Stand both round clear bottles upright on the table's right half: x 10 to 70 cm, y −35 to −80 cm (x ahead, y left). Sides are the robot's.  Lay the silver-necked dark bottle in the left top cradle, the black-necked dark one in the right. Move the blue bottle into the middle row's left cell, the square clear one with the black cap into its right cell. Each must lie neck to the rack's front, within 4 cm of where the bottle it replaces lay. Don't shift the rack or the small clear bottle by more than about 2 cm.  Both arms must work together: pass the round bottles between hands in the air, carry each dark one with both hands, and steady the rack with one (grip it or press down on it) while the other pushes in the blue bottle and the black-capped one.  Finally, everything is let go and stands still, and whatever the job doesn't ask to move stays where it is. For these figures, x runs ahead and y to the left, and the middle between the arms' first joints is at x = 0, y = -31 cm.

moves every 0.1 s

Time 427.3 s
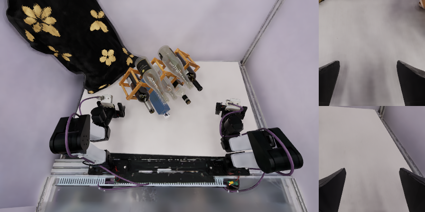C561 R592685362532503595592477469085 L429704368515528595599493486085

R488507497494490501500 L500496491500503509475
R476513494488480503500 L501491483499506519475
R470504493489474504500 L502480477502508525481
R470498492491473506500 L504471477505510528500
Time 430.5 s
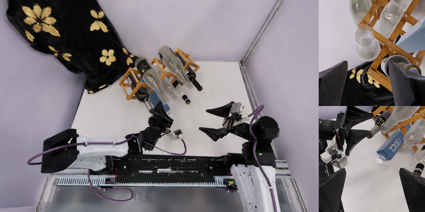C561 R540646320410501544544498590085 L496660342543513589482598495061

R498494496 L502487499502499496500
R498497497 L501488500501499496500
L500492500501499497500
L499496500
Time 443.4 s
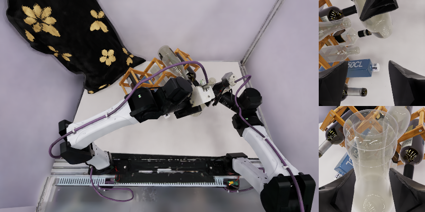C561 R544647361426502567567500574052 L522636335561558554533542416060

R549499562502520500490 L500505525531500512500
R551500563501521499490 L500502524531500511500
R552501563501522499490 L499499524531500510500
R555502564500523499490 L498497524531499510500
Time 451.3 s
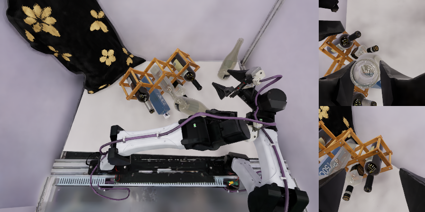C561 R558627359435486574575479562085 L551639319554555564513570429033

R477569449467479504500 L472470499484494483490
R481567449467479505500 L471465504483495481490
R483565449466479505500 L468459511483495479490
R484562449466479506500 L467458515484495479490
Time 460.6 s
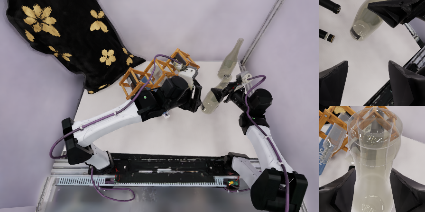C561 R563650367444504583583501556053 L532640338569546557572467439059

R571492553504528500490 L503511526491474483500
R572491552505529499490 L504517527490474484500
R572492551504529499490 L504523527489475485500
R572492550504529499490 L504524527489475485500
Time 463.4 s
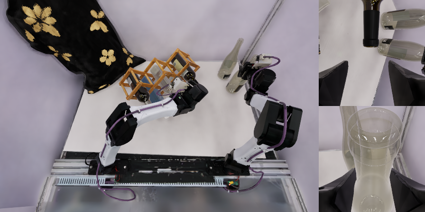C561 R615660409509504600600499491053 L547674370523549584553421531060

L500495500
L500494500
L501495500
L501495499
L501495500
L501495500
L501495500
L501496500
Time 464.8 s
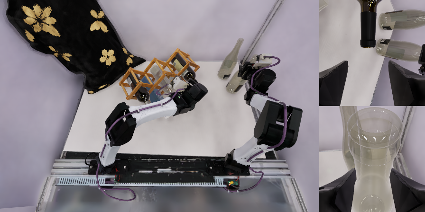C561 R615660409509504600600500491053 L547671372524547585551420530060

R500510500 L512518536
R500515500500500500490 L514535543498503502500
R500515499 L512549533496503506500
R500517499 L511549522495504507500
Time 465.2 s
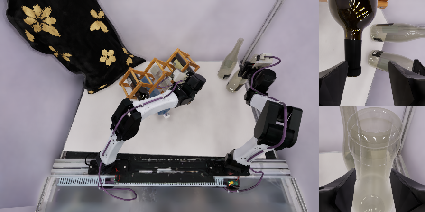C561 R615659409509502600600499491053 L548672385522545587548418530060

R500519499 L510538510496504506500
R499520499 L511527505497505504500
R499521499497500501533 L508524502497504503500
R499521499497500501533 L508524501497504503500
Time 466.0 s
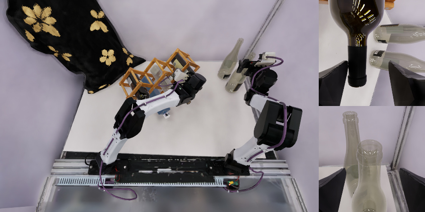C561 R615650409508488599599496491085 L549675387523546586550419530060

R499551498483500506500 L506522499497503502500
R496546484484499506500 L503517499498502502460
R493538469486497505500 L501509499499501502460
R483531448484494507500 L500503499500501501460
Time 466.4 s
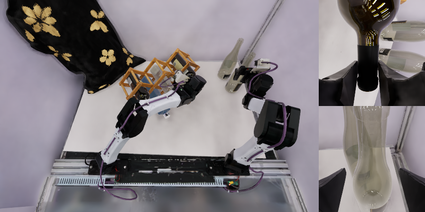C561 R613665404508503600600499492085 L551680387524548584552420531028

R477516434485491508500 L499500500500500500473
R469503441484487511500 L502500492500499500473
R461504454481484514500 L506500484500498501473
R458514470477482516500 L512501473
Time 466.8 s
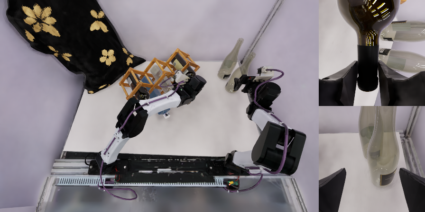C561 R606664388497512599600505502085 L551680387524548584552420531028

R456523477473481518500 L515501464
R457517481474481517500 L521501454
R457507482477480517500 L525500448
R455502481478480516500 L525499447
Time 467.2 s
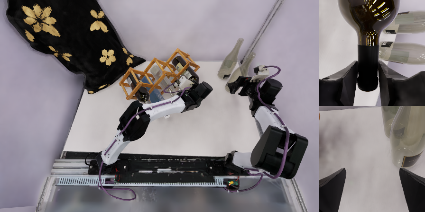C561 R597669384479531593597521515085 L555681378522548585554422531028

R452501480478479516500 L525497449
R450502480477479516500 L526495453500499498490
R451505479477478517500 L526493456500500498490
R452508478475478517500 L519492468
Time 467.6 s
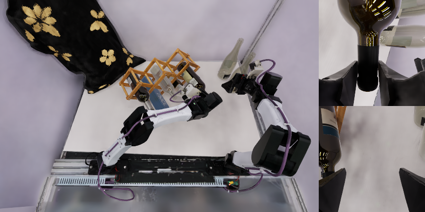C561 R587667382462539584591534525085 L562682367522549584554422531028

R453508476475478516500 L512491479
R452504476477478516500 L506489488501499497490
R452501475478478515500 L504488493501498496490
R452500477479478515500 L504488493501498496490
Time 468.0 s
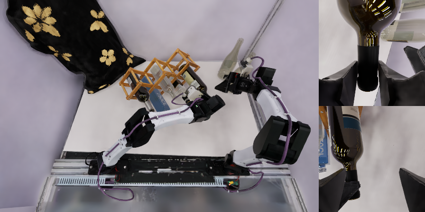C561 R575671379441549564578553532085 L564683363523549584555422530028

R453499480479479515500 L504488493501498496490
R454502486482481513500 L504489494501498497490
R455504489485483511500 L503491494
R466501489490487508500 L501492497
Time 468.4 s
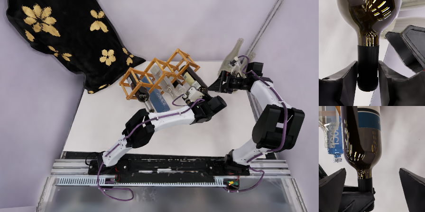C561 R564674379428551547568565534085 L565681361524549584553421531028

R478496489493491506500 L499494500
R488490490496495505500 L498495504
R492488491497496504500 L498495504
R492490492497496503500 L498495504
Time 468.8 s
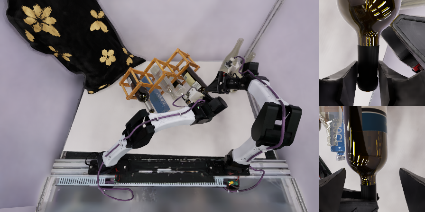C561 R561675378425551543566567534085 L566681360524549584553421532028

R492490492497496503500 L498495504
R493492492498497503500 L498496504
R494496491497497502500 L498496504
R495500492497498502500 L498496504
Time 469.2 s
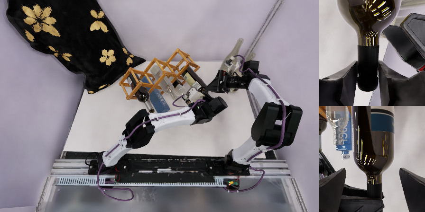C561 R560672377424549542563569535085 L566681360524549584553421532028

R497501494 L498496504
R499500498 L498496504
L498497503
L499497503
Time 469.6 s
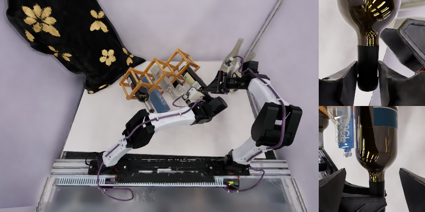C561 R559672376422549539562570535085 L565681360523549584553421531028

L500497502
L500497501
L500498501
L501498500
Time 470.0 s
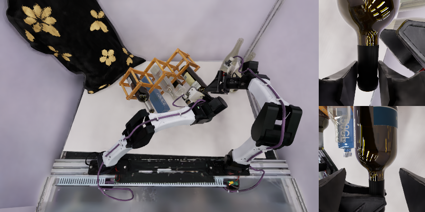C561 R559672376422549540562570535085 L565681361523548585553421531028

L501498500
L501498499
L501498500
L501499499
hold
L501499499
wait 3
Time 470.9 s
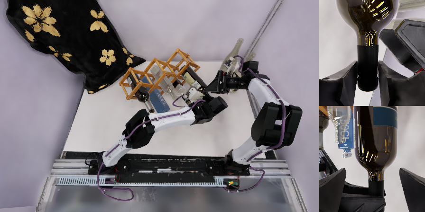C561 R559672376422549540562570535085 L565680361523548585553421531028

R494504508501501499500
R488508516502502499500
R481514519
R477521519
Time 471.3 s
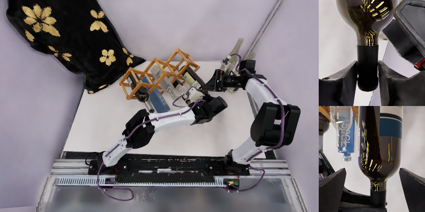C561 R556672379422547541562568539085 L565680361523548585553421530028

R481525515496503500500
R482524512495502500500
R484519507494501501500
R488515504495501501500
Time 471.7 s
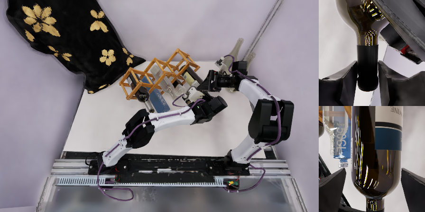C561 R551677382423548541563568538085 L565680361522547585553421530028

R493511502495501501500 L501500498
R494510501496501500500 L501500498
R495510501496501500500
R495510501496501500500
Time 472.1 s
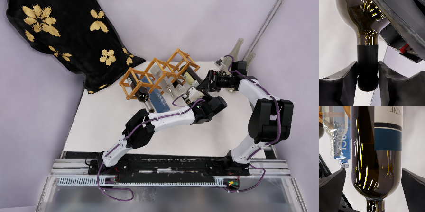C561 R551677382423548541563568537085 L565680362522547585553421530028

R495510501497500500460
R495510501497500500460
R494507499497499501460
R493506497497499502460 L501501497
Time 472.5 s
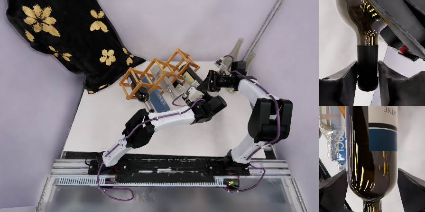C561 R551678384424549542564568536073 L565680362522547585554421530028

R494505497497499501460 L502500497
R494506497497498501460 L502500497
R499505484497497501490 L505501487499499499490
R505505472497496501490 L508502477499498500490
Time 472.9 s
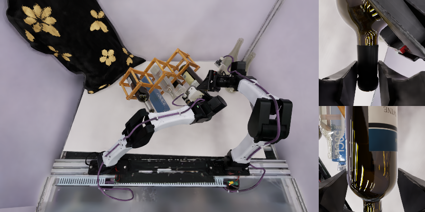C561 R551678384424549542564568536073 L564680362522548585554421530028

R512504458497496501490 L514502465
R519503445497496501490 L521500454499498501490
R523499441497497501490 L528495449
R524497442497498500490 L530494450502498498490
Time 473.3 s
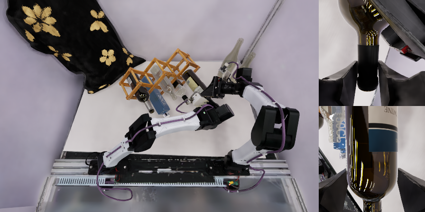C561 R555680371423550540563571532073 L569681349521552583556424534028

R508480455497499500490 L514477462504499498490
R493456469500500501490 L498459474506499499490
R478436480503500502490 L482442484508499501490
R469424483503501503490 L472431486508500502490
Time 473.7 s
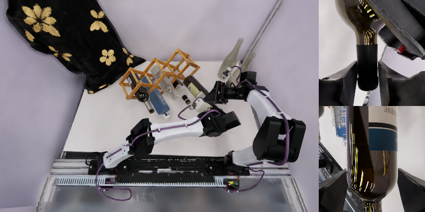C561 R555674363425553539565570530073 L568674341521553582554424535028

R466418487504501503490 L470425488509501502490
R466419488504502503490 L472426487509502502490
R464429501505501503490 L475434497509503500490
R462437514506501503490 L477439507508505499490
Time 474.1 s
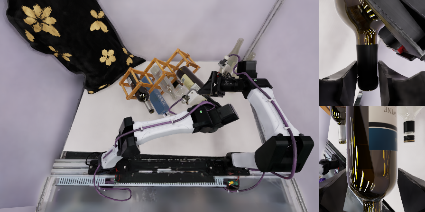C561 R544654361424551541564569533073 L557655340520551584554423534028

R463455534506501503490 L479455527508506498490
R464472549505501503490 L482470541507507497490
R467488558504501502490 L485485551506507497490
R470493561504501502490 L487489555506507497490
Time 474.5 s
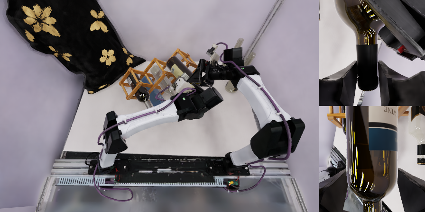C561 R531651374423551539563570533073 L545651352519551584554423535028

R472489562506501502490 L488485556507507496490
R472484562507502502490 L487480556509507496490
R473485559509501502490 L488483554510507496490
R475490557510501502490 L489487551510506495490
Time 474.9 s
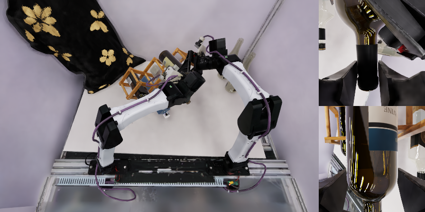C561 R521654390422551537562571532073 L535654369519552583554424536028

R484499543510502502490 L497497537509505494490
R490509532510501501490 L502506527508503494490
R498515516507501500490 L508512512506503495490
R500522506504500499490 L508518503503503496490
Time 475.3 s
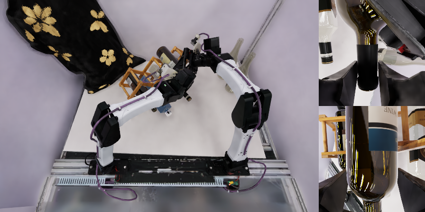C561 R518657398422548541562570535073 L532658377519548586554422531028

R500520503 L507515501501502497490
R501518501 L507511498500503498490
R500517500 L507509498
R500516499 L507508497
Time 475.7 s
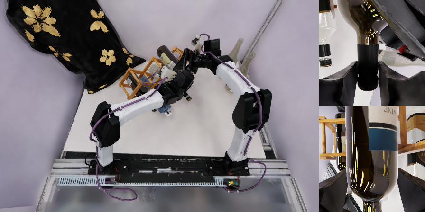C561 R518657399422546542561570537073 L532660378520546587552420530028

R500516499498499498490 L507508497498503500490
R500516499498499498490 L507508497498503500490
R500516499498499498490 L507507497498503500490
R500516499498499498490 L506507497
R500516498498499498490 L506507497
R500516499498499498490 L506507497
R500516498498499498490 L506507497
R500516498498499498490 L506507497
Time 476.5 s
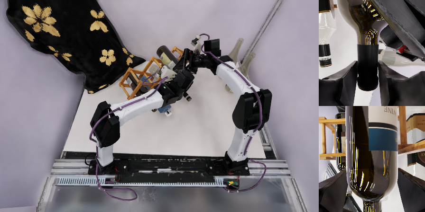C561 R518657399422546542561570537073 L532660378521546586552420530028

R500516498498499498490 L506507497
R500516498498499498490 L506506497
R500516498498499498490 L505506497
R500516498498499498490 L505506497
R500516498498499497490 L505506497
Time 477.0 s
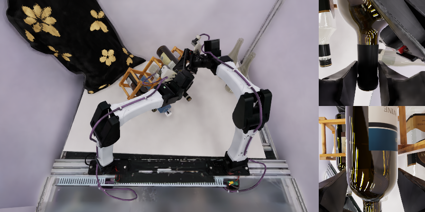C561 R518658399422546543561570537073 L532660378521546586552420530028

R500515498498499497490 L505506497
R500515498498499497490 L505505497
R500515498498499497490 L505505497
R500515498497499497490 L504505497
R499515498497499498490 L504504497
R499514498498499498490 L503504497
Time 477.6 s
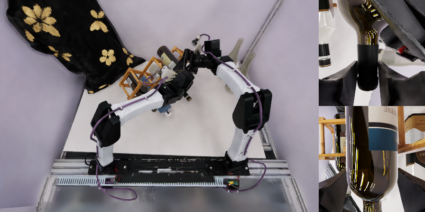C561 R518658400422546543562570537073 L532660378521546586552420530028

R498514497498499498490 L503504497
R498513497498499498490 L502504497
R498513497498499498490 L502503497
R497512497498499498490 L501502496
R497512497497499498490 L501502496
R497512497497499498490 L501502496
R497512497497499498490 L501502496
R497512497498499498490 L501502496
R497512497498499498490 L501502496
R497512497498499498490 L501502496
R497512497498499498490 L501502496
R497512497498499498490 L501503496
R498511496496497498490 L500504499498498500490
R500509496495496497490 L499505502496495498490
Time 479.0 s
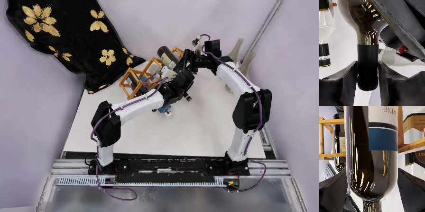C561 R519658400423547543562569537073 L533661378521546586551420530028

R501505498495495497490 L500502504496494499490
R501502500495494498490 L501499506496494500490
R501499501496493499490 L501497508497494501490
R500497502497493500490 L501494509498494501490
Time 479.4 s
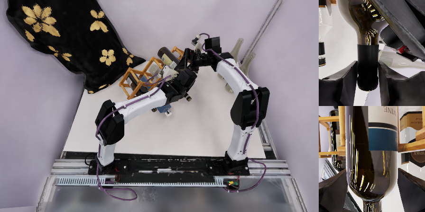C561 R520660401422550538562569537073 L535661380520548585548419534028

R499499504498494500490 L501497509499494500490
R498502505499496500490 L501499509500494500490
R497502504 L498499507500495500490
R497500503 L497497505500495500490
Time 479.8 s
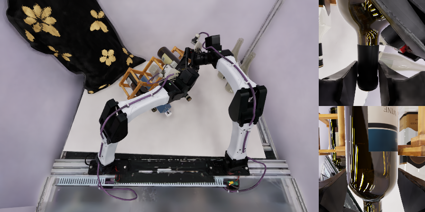C561 R521660402421550534561569539073 L536662382519549585548420536028

R496500502500500500514 L496496504501495500528
R496500502500500500513 L496496504501495500528
R496500502500500500512 L496496504501496500526
R503495503 L482493514503491503500
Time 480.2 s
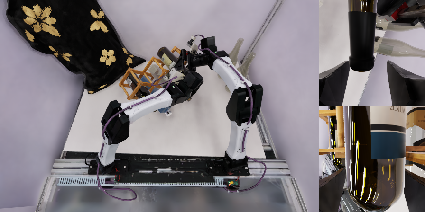C561 R517663401420551531560570539085 L544663375528552581547419535055

R511489507503503500500 L470491525505487505500
R512487507504503500500 L467493526505486506500
R510488506504502500500 L470497521504487507500
R520484498503501500500 L471493505504488507500
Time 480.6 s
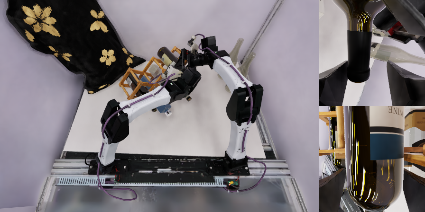C561 R517662401420551531560570539085 L541661379525551582546419536055

R526480488502499500500 L475489488503490506500
R541478489504499501500 L472484467503492507500
R552474492508499503500 L466476452503494507500
R556488510511502504500 L457476441502496508500
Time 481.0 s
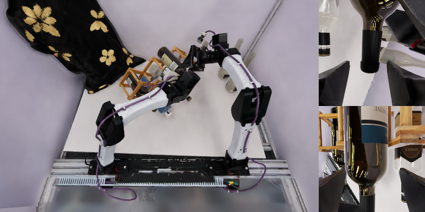C561 R527658402420549535560571539085 L535661375518553583548422539055

R554507524511504505500 L449479442502497509500
R543528533511505506485 L439493449501496512531
R535540539512506507485 L435504453500496515531
R521552535511507508489 L435511454500496517522
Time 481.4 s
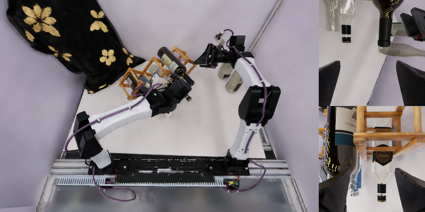C561 R547660413422539549560569541071 L520654357515554583553425540084

R510558529510508509500 L435512453499497518500
R495557519506508509500 L433511453500497518500
R487550516505507508500 L431510454500496518500
R482538516503505505500 L430511454500496518500
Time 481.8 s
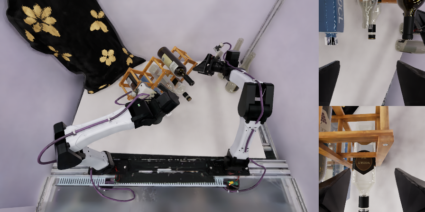C561 R549677417423531556557573538070 L504654342510558581561432541084

R479530515500503502500 L430512455500496519500
R473523515 L435513459501498518500
R471519514 L438514463502499517500
R471514517 L449519483503499515500
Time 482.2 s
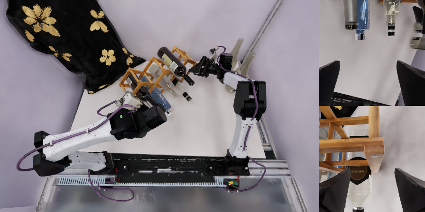C561 R544683421423530556556574537070 L491655330506561579566438542084

R473512517 L459524501503498512500
R481510513 L473522510504497511500
R487510508 L484516510504498509500
R492509504 L493507505504500507500
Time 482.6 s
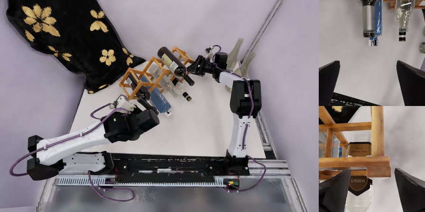C561 R538685424423530556556574538070 L482659329502561579568442544084

R494507503 L494506504504501506500
R494507503 L493507503504500507500
R494507503 L493507503503500507500
R494507502 L492505503503499506500
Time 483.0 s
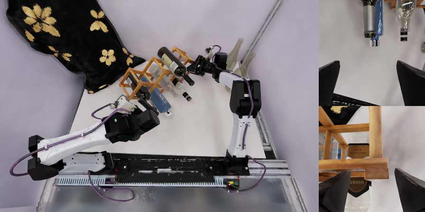C561 R538685425424530557557574537070 L482660330501561579570443543084

R494506501 L494501503503499504500
R497503500 L496501502503499503500
L498500501
hold
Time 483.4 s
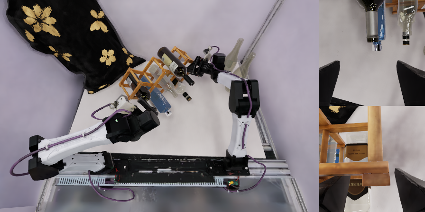C561 R537687425424531557557573537070 L480661331498558581572444542084

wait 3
R502501500
R503502501
R503502501
R503502501
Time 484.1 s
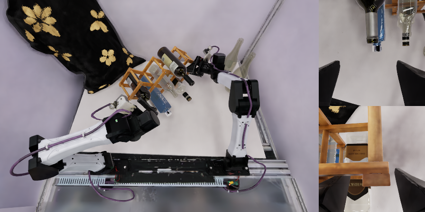C561 R537687425424531557557573537070 L480661331498558581572444542084

R503502501500499500460
R503502501500499500460
R502502500500499500460
R500501499500499500468
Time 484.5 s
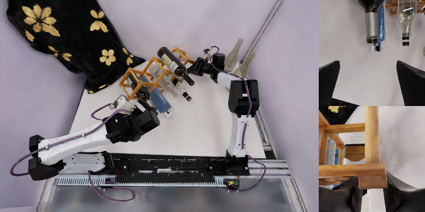C561 R537687425424531557557573537028 L480661331498558581572444542084

R500500498500499500472
R499498498500499500482
R499498498500499500482
R499498497500499500482
R501498495501500500490
R502497493501502500490
R504497490
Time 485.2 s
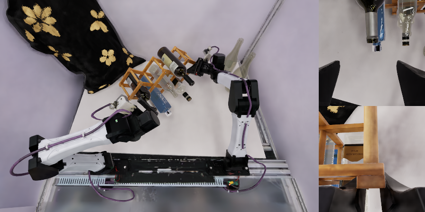C561 R537687425424530557557573537019 L480661331498558581572444542084

R505497487501504500490
R506497484499504500490
R506497482499505500490
R505498481498504500490
